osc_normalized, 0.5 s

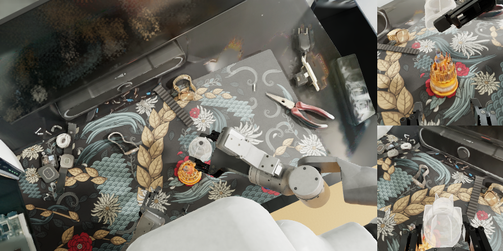R 282 -82 138, 66 56 -50, 65 -76 1, 49. L 213 18 69, 53 -74 -40, -81 -58 0, 65. Camera 106 20 1149, 22 -10 -97, -39 -92 0

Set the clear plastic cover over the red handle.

[-0.110, 0.152, -0.022, 0.002, 0.001, 0.003, 0.82, 0.000, 0.000, 0.000, 0.000, 0.000, 0.000, -0.83]
